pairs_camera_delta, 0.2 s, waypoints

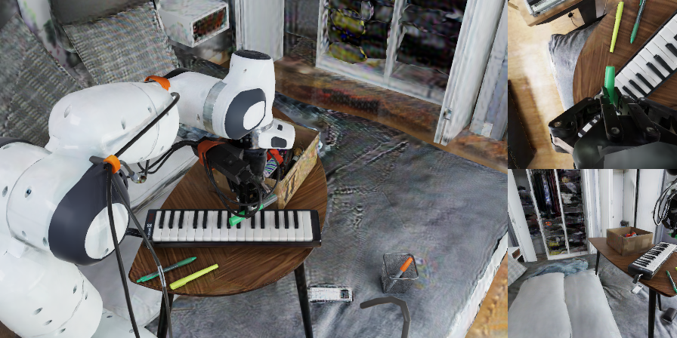R -15 87 1197, -4 85 53, -66 -41 62, 14. Camera 980, 0 -76 -65

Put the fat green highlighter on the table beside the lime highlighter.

position x=-20 y=+47 z=-18 rotation rx=+3.5 ry=+4.8 rz=+3.7 grip=-14
